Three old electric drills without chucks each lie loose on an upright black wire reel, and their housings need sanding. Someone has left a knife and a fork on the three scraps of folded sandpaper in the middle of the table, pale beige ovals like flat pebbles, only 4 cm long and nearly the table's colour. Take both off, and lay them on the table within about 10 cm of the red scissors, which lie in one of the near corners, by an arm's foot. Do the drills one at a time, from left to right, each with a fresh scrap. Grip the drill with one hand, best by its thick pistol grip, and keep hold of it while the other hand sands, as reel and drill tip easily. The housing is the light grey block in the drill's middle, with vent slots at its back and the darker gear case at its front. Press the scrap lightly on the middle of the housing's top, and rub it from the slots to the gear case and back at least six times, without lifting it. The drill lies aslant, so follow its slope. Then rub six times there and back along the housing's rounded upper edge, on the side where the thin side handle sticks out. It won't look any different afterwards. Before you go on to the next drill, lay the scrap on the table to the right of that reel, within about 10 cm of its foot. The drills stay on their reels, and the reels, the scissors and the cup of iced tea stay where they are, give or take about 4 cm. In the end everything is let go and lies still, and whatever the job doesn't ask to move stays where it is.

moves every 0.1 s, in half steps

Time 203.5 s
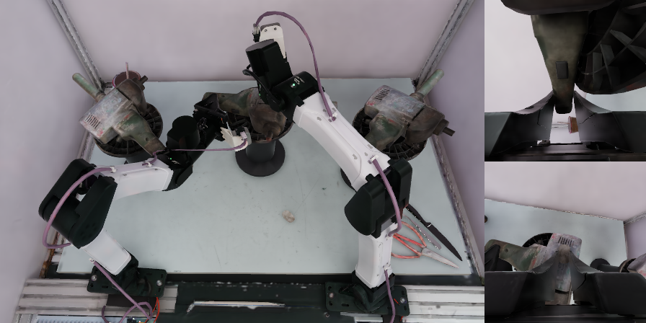C558 R514664413502550587599486505024 L477682412553506585512598486039

R492526465495498493490
R492526465495496493490
R493526464495496493490
R493526464495496493490
R492526465494496495490
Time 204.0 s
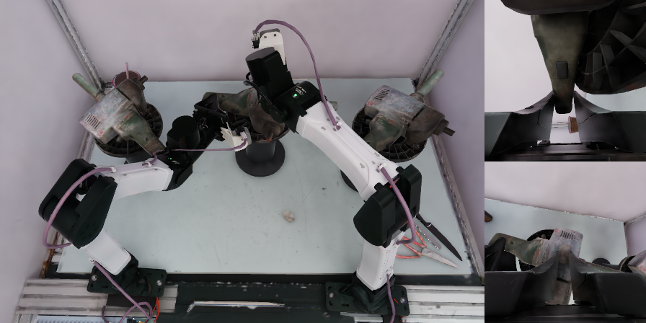C558 R513662408500547589599487507024 L477682412553506585512598486039

R492526465492498497490
R490526467491498498490
R492526465493498499490
R490524464492498501490
R490524464492498504490
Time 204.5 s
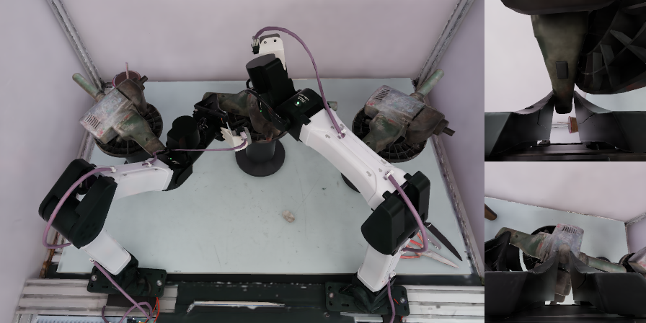C558 R512662403498545589599488509024 L477682412553506585512598486039

R487524464490498503490
R487524464492496504490
R487522464492496504490
R486522463493496505490
R485522468492496504490
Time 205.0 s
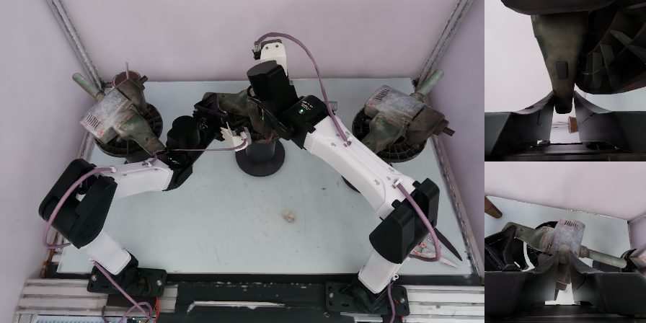C558 R512661398495545589599491510024 L477682412553506585512598486039

R487524484492498501490
R492526501491500498490
R496526512492502497490
R497528520491502495490
R497528526491502493490
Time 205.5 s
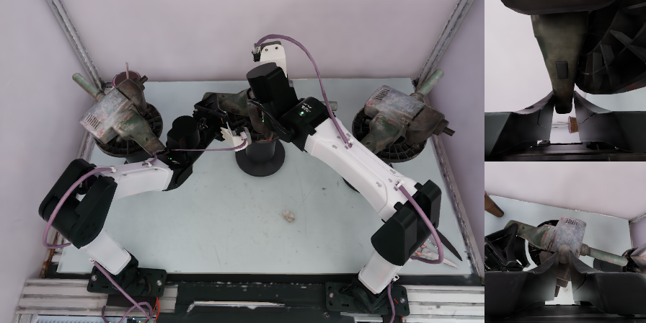C558 R511661397495546589599491511024 L477682412553506585512598486039

R496530530492502491490
R500530533490504490490
R501532534491504488490
R503532535491504488490
R504532534491504488490
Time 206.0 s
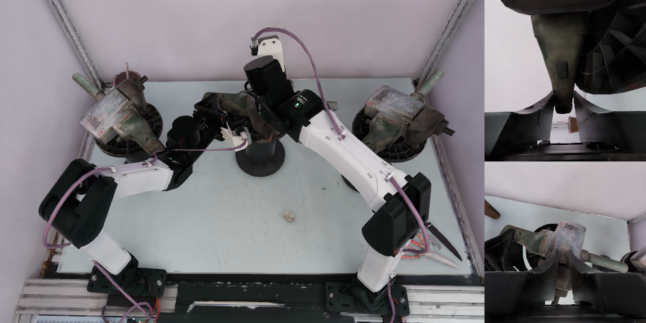C558 R511661402497546589599490509024 L477682412553506585512598486039

R507532533490504487490
R505530532491504485490
R505532532490504487490
R506532531490504490490
R508534532489504491490
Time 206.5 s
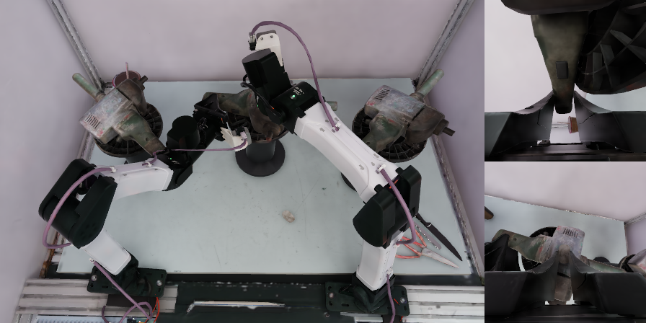C558 R512662407500548588599486508024 L477682412553506585512598486039

R511534531488506493490
R508534532485504493490
R506536531485504493490
R505536529485504493490
R505536529487504494490
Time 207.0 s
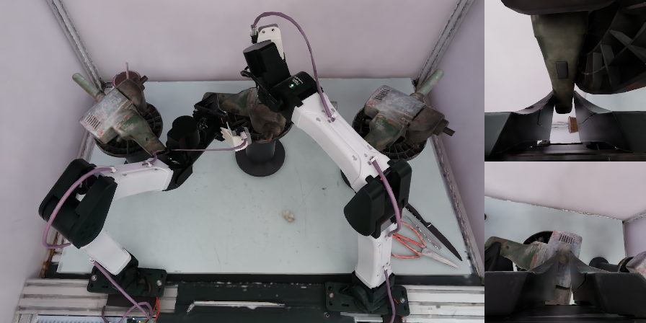C558 R514664412503551586599485505024 L477682412553506585512598486039

R505538529485504496490
R505538529485504496490
R506538528485504496490
R506540528485504496490
R504538521485504496490
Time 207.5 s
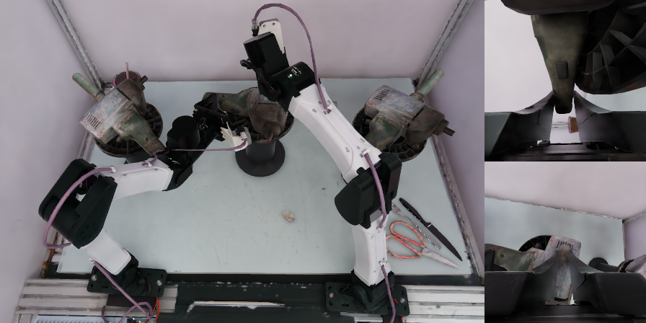C558 R515665417505554584599484504024 L477682412553506585512598486039

R501534506490502497490
R496530492492500497490
R494528482497498498490
R494526475
R496526469495498496490
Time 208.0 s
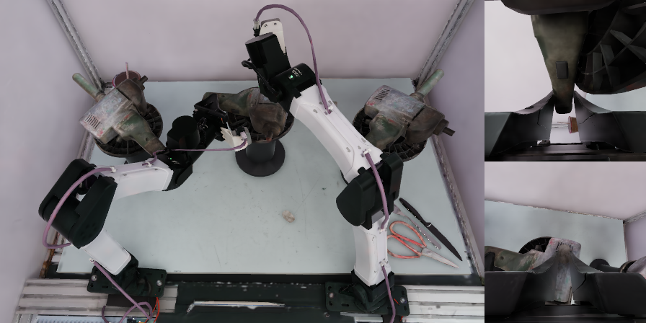C558 R515665417504552585599485504024 L477682412553506585512598486039

R493526464495496493490
R494526462495496493490
R493526461495496493490
R491526463495496493490
R492526465495496493490
